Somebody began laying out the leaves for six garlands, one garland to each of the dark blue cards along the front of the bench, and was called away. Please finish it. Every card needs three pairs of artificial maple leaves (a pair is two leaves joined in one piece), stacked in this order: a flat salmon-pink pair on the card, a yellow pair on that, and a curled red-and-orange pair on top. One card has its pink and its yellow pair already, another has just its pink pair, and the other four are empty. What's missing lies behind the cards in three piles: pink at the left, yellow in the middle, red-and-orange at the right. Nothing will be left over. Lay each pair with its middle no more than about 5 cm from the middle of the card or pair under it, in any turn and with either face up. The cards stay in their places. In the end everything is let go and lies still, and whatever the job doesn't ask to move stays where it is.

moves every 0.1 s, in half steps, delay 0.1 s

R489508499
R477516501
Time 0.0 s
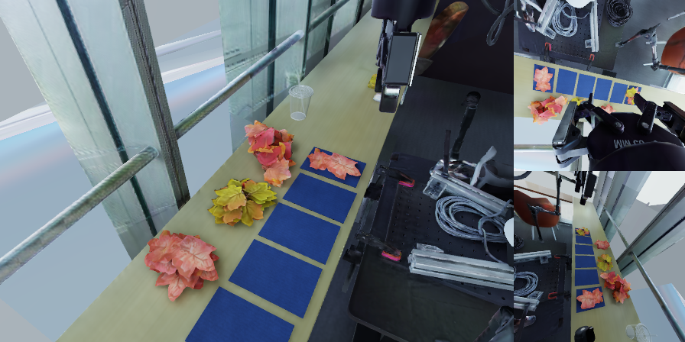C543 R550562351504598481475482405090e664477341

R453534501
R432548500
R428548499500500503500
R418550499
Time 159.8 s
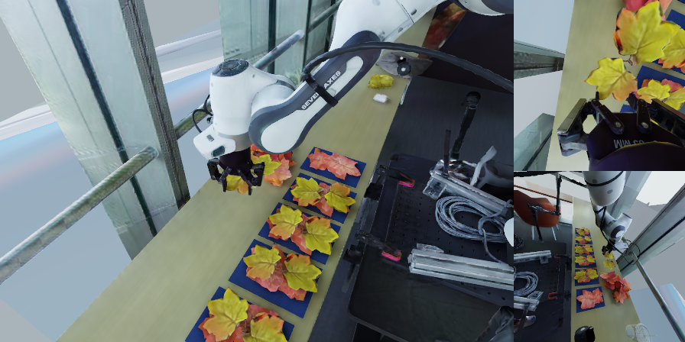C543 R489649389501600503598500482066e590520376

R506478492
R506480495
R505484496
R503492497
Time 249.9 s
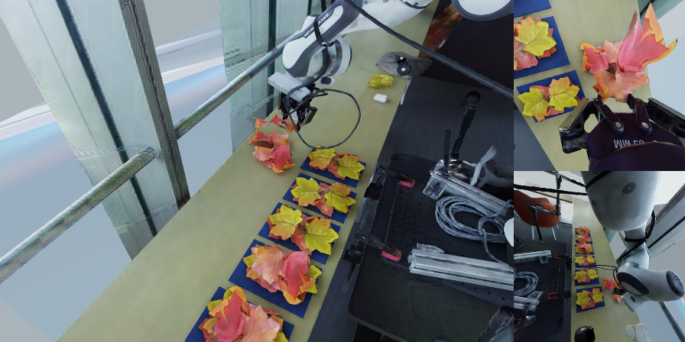C543 R530649465483599498430489570058e596519387

R498496501
R498496504
R498496504
R498496504
hold
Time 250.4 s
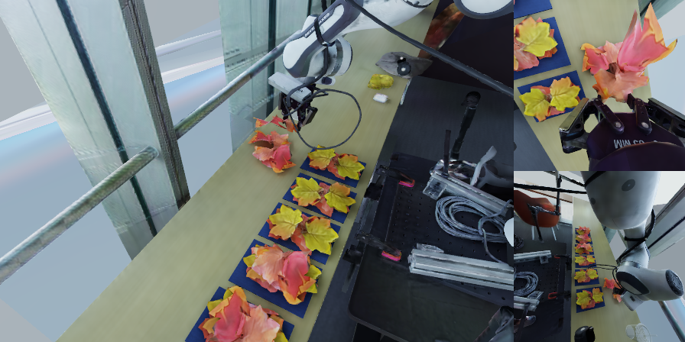C543 R530648465483599498430489570058e597518386

hold
hold
hold
hold
R497502487
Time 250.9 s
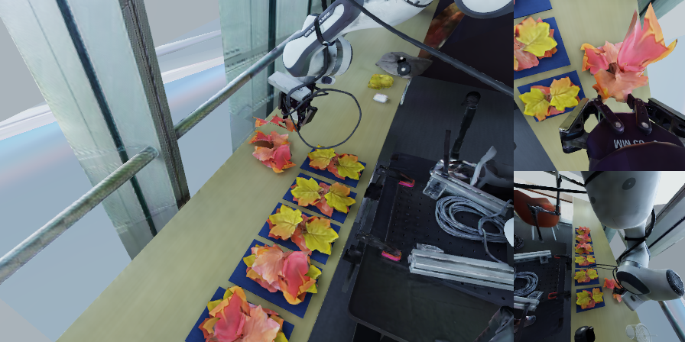C543 R530648465483599498429489570058e597518386

R495502473502496499490
R490504448504482499490
R489504425507468499490
R488504415508456501490
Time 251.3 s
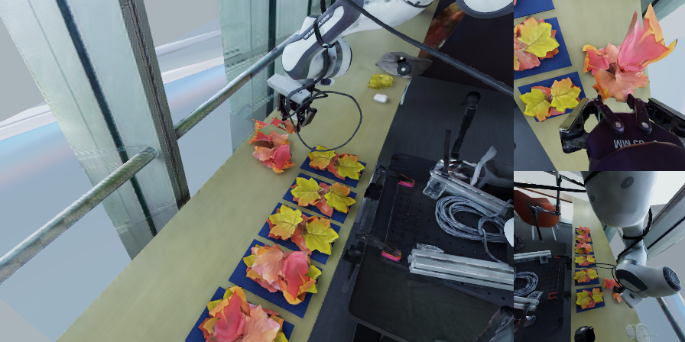C543 R529649462484599499427489567058e596518385

R490502414508448501490
R493500421508444501490
R497498426508442501490
R498498430508440501490
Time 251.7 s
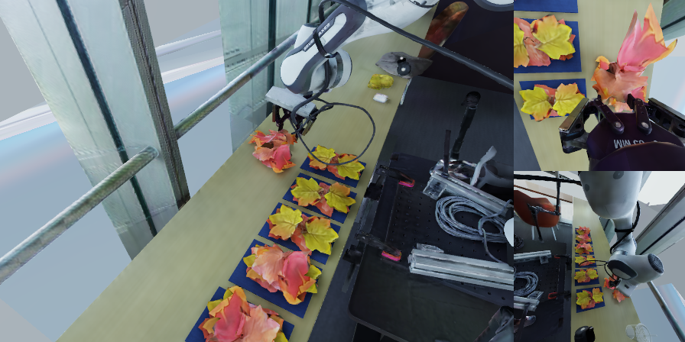C543 R526650450485599500413486547058e596514380

R498498430508440501490
R495498430508440501490
R495498430508440501490
R495500430508440501490
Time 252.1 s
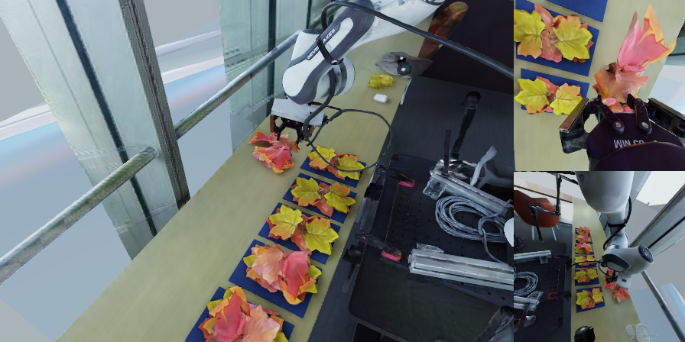C543 R525650441485599501403485519058e597511377

R495500430508442501490
R497500432508442501490
R495500433510442499490
R495500433510440499490
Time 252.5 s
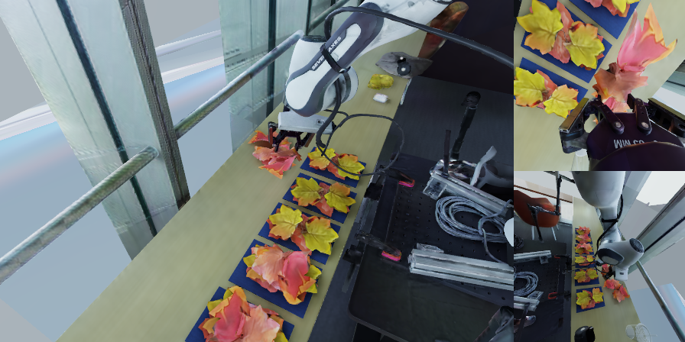C543 R523651431485599501402486490058e597509375

R495498433510440499490
R495498433508440501490
R495498436508442501490
R496498437510442499490
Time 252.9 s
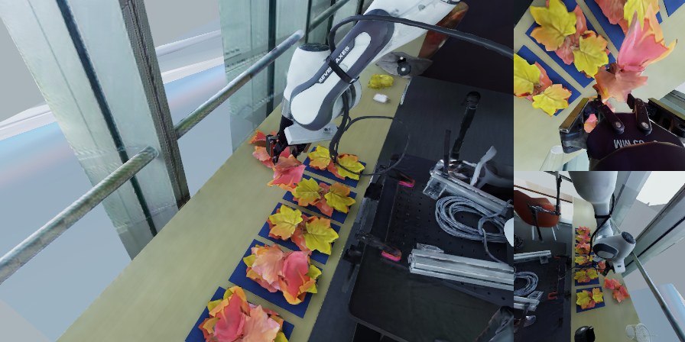C543 R522651421486599502409488461058e598507372

R496500437510442499490
R495500436510442499490
R495500436509442498490
R493500437509442498490
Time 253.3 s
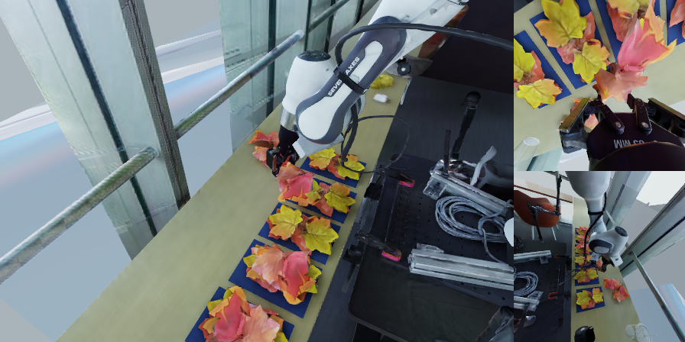C543 R520652411486599503423491437058e598505369

R493500440509442498490
R493500440509442498490
R493502440509442498490
R493504440509440498490
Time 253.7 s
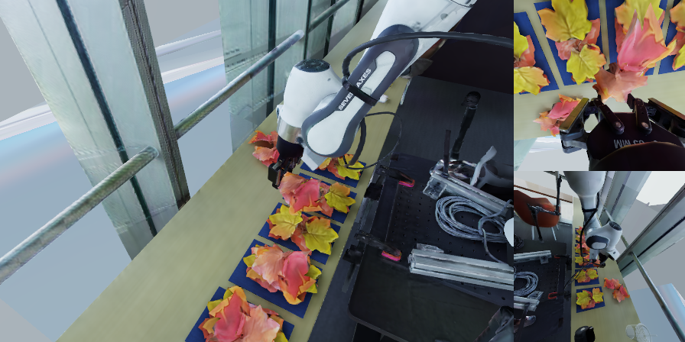C543 R519652401487599504444496417058e598505367

R492504441509440498490
R492506441509442498490
R490506443509442498490
R491512437509444498490
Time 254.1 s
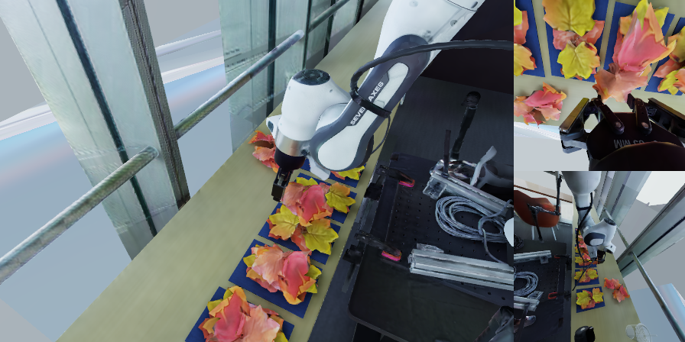C543 R518654392487599504471500404058e597504364

R489514435507448499490
R491514452506462500490
R492520460503474500490
R491524468503484500490
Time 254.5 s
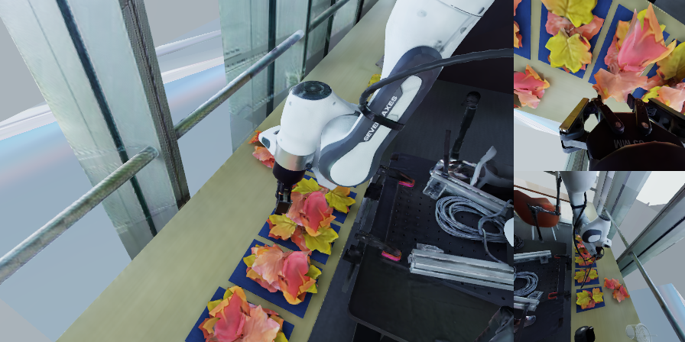C543 R516655382487599505493504400058e596505361

R491528474503488500490
R490526485501492502490
R490530495
R491532502
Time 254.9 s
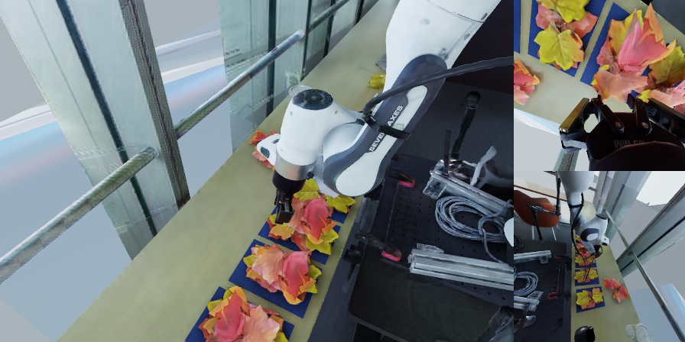C543 R516656376487599504499504400058e595505359

R491534505
R490534503
R488534505
R488534508
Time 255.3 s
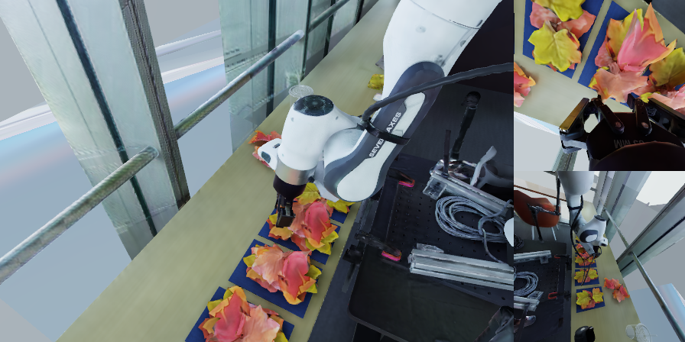C543 R517659375487599504500504400058e594507359

R485532510
R484528512
R482522513
R482518513
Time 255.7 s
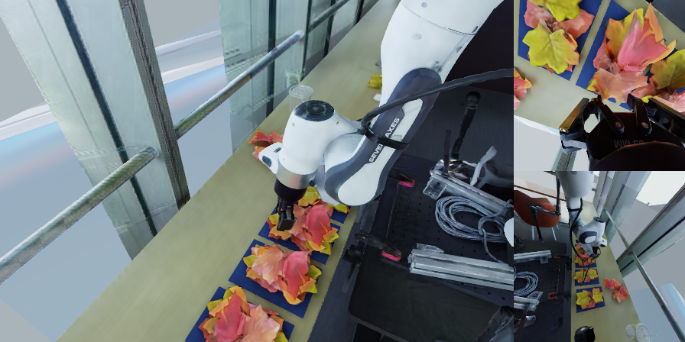C543 R517661375487599504500504400058e593508359

R482516513
R482516513
R482516513
R484516512
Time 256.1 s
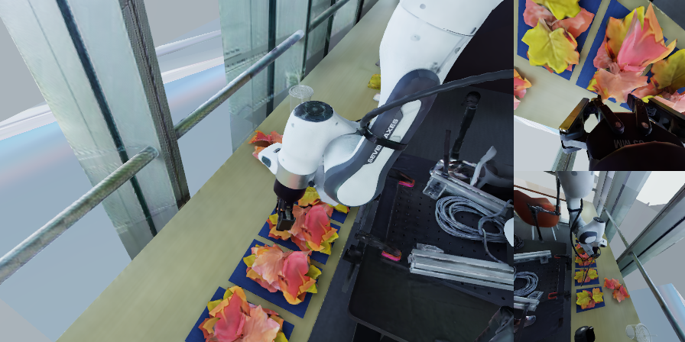C543 R517662375487599504500504400058e592508359

R489514509
R494508505
hold
hold
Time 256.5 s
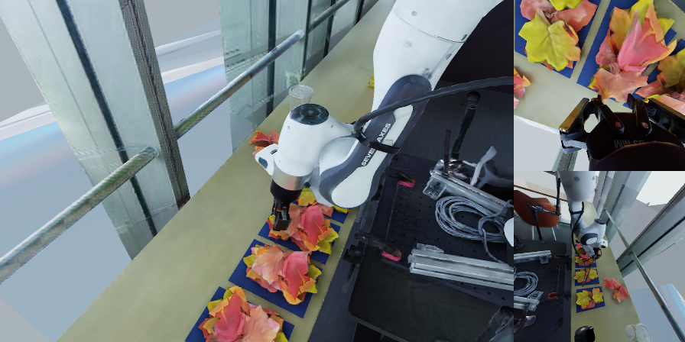C543 R515663377486599505500505400058e591510359

hold
R504500499
R504500499
R504500499
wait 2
R504500499
hold
R504500499500500497524
R504500499500500497524
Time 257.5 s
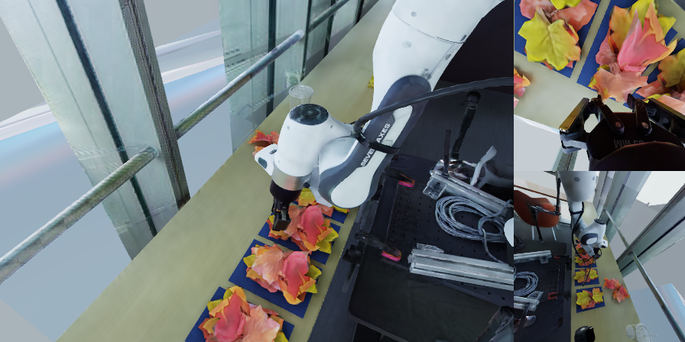C543 R515663377486599505500505400058e591511359

R506488498499500498524
R506474498499500498515
R507438496500500500506
R512406495
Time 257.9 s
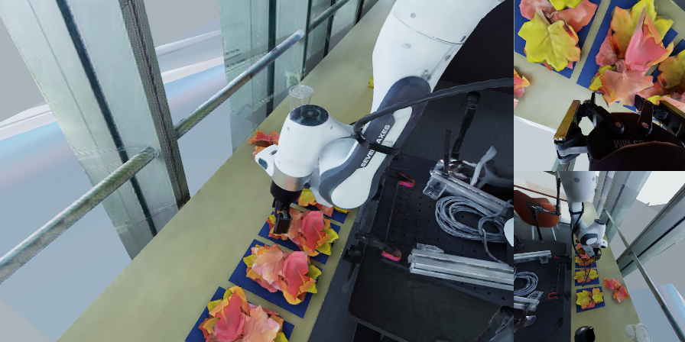C543 R515664377486599505500505400082e591510359

R512402524502490496508
R516412552505482493508
R516432571503478492508
R515450588505470490500
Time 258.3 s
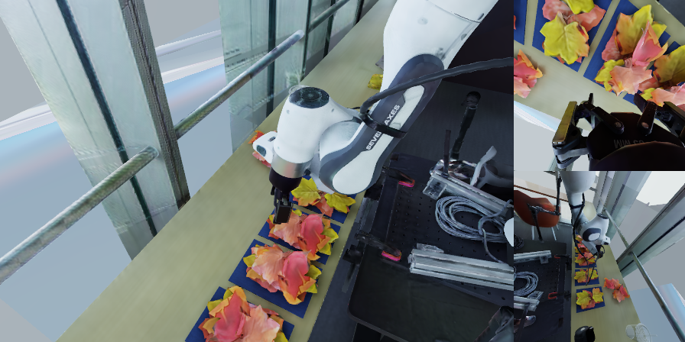C543 R514654380487599506505507400090e595505360

R511462593507462489500
R503470566503468492500
R495468565503464492500
R491468566502460490500
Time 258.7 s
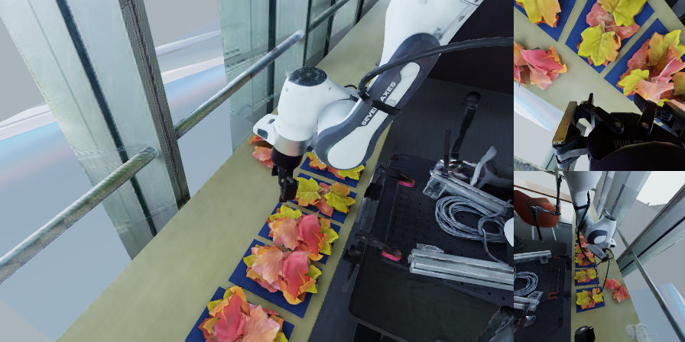C543 R517651394490599509520511403090e598503365

R489470552501466492500
R488470566502464490500
R487472574504460489500
R487478559503468492500
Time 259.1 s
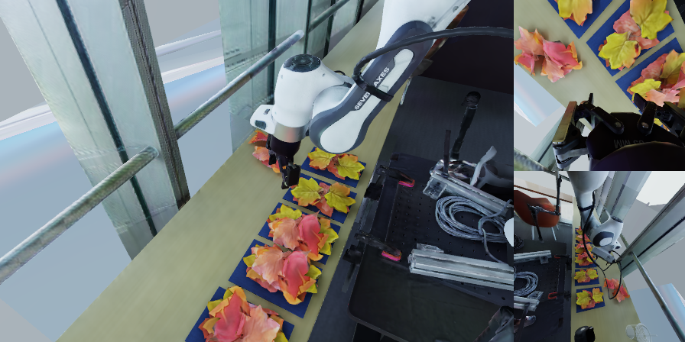C543 R517648404492599510538512408090e600503369

R484478567502466493500
R483482572502462490500
R484486558501468492500
R483484570501464492500
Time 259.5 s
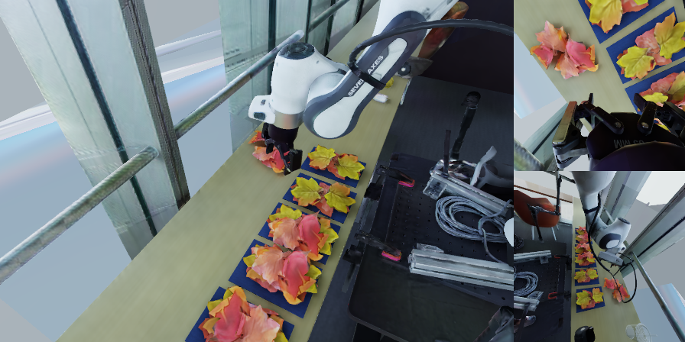C543 R517645414495599512554513417090e601504374

R481484577501460489500
R482484562501466492500
R480482572501466492500
R481482577499462490500
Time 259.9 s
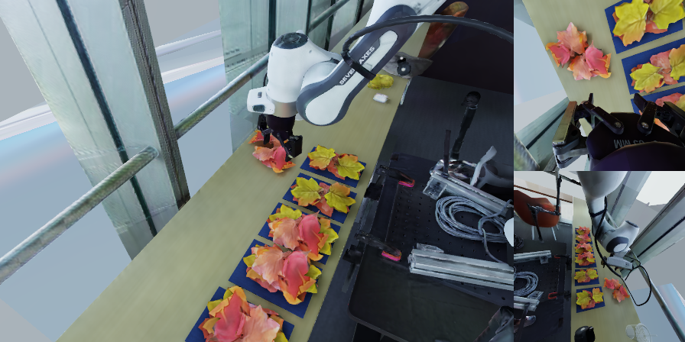C543 R516644425498599514568512428090e601506378

R481484561499468490500
R479482571499466490500
R480482578499462490500
R480484562499468493500
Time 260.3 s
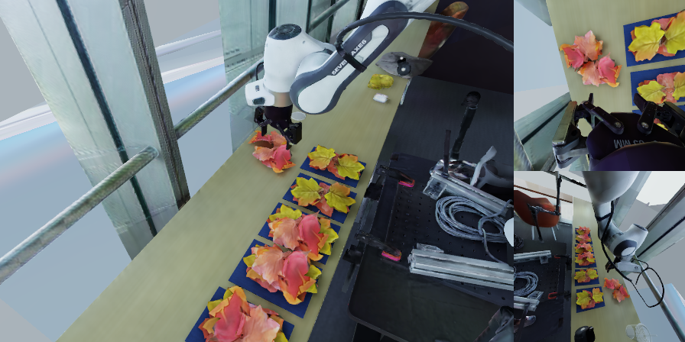C543 R516642435501599516580509441090e602509382

R479484565499468493500
R481486561498470491500
R480484557496472493500
R480486541496480495500
